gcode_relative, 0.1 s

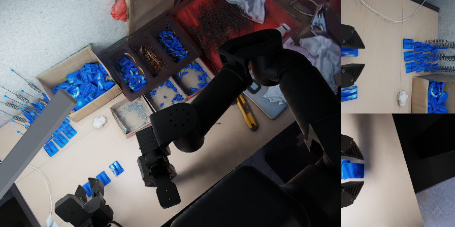R 196 35 47, -25 8 -97, 32 95 -1, 40. L 319 219 72, 61 -1 -79, -1 -100 0, 29. Camera 173 17 943, 18 -15 -97, -63 -78 0

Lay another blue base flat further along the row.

T1 G91 G1 X-0.4 Y0.1 Z-1.2 A0.0 B0.0 C0.0 S41.3
T2 G91 G1 X0.0 Y0.0 Z0.0 A0.0 B0.0 C0.0 S30.2
